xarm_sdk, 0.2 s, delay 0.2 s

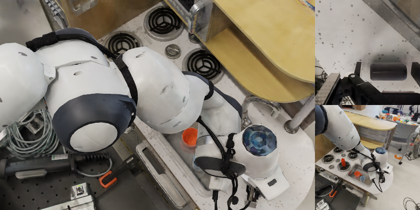R 616 -320 19, 10 -14 -99, 74 67 -2, 78. Camera 267 -369 1144, 22 32 -92, 83 -55 0
arm.set_servo_cartesian([615.9, -319.6, 18.6, -178.8, 9.7, 132.5])
arm.set_gripper_position(755)

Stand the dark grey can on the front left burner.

arm.set_servo_cartesian([613.3, -319.6, 53.0, -180.9, 4.2, 132.0])
arm.set_gripper_position(759)
